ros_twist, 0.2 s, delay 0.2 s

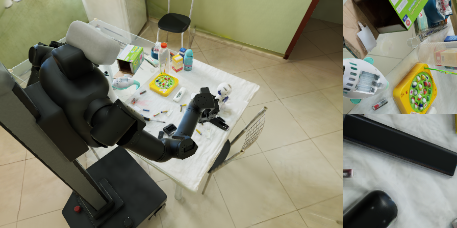R 524 -212 27, 15 24 -96, 85 -53 0, 9. L 260 453 209, 74 -31 -60, -37 -93 2, 18. Camera -128 -625 1090, 42 44 -80, 73 -68 1

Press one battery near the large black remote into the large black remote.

right_twist: {linear: {x: -0.008, y: 0.003, z: -0.001}, angular: {x: 0.03, y: 0.00, z: 0.72}}
right_gripper: {position: 0.000}
left_twist: {linear: {x: 0.000, y: 0.000, z: 0.000}, angular: {x: 0.00, y: 0.00, z: 0.00}}
left_gripper: {position: 0.018}
